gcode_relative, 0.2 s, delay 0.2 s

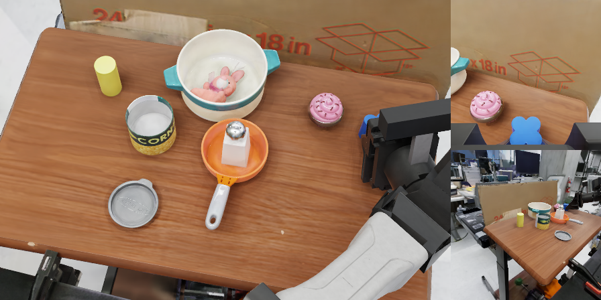R 616 -230 19, 85 41 -34, 44 -90 0, 33. Camera 158 -144 798, 44 12 -89, 27 -96 0

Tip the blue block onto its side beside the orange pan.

G91 G1 X-12.6 Y19.4 Z20.9 A-6.8 B5.3 C-1.1 S26.9
